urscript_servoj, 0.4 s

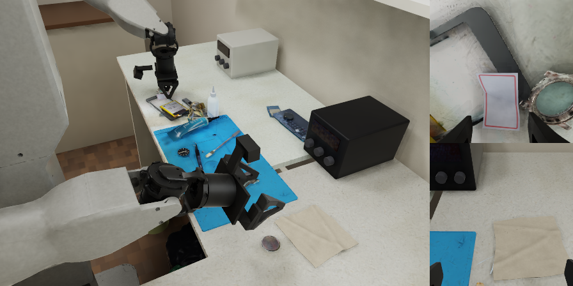R joints 31 -5 -2 125 -5 -27 0, 439 -247 130, 92 0 -38, 0 -100 0, 89. L joints 54 70 -92 -103 -66 -49 45, 440 380 19, 2 11 -99, 20 97 11, 41. Camera 170 -606 583, 33 72 -61, 91 -41 0
servoj([0.5465, -0.0788, -0.0350, 2.1888, -0.0896, -0.4628, -0.0085]) # right
rq_move(3) # right
servoj([0.9491, 1.2202, -1.6079, -1.7988, -1.1432, -0.8499, 0.7861]) # left
rq_move(138) # left

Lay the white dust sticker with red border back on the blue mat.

servoj([0.5464, -0.0768, -0.0305, 2.1915, -0.0867, -0.4653, -0.0116]) # right
servoj([0.9472, 1.2148, -1.6070, -1.7924, -1.1505, -0.8415, 0.7840]) # left
rq_move(135) # left
